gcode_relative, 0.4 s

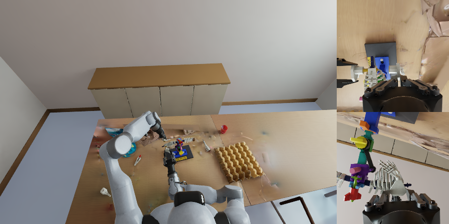R 515 63 204, 99 16 1, -15 95 -29, 38. L 616 70 208, 7 -35 -94, 98 19 0, 6. Camera -54 53 1290, 66 -1 -75, -4 -100 -2

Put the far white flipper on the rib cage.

T1 G91 G1 X8.6 Y1.7 Z0.6 A0.0 B0.0 C0.0 S0.0
T2 G91 G1 X0.0 Y0.0 Z0.0 A0.0 B0.0 C0.0 S0.0
